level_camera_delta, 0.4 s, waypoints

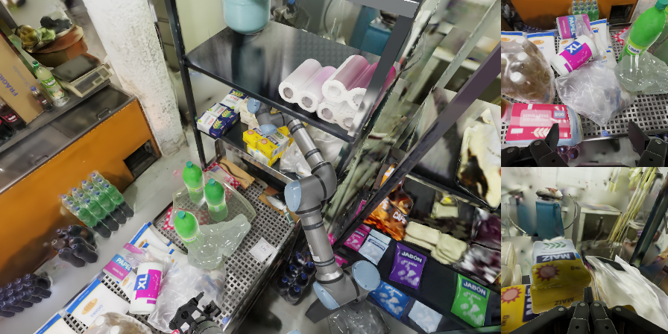R 250 964 1143, 77 39 50, 58 -12 -81, 0. L -174 923 98, -38 87 32, 66 1 76, 87. Camera 1341, 0 81 59, 100 0 0

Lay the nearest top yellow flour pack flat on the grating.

R500502500501499500499 L500500500500500500501
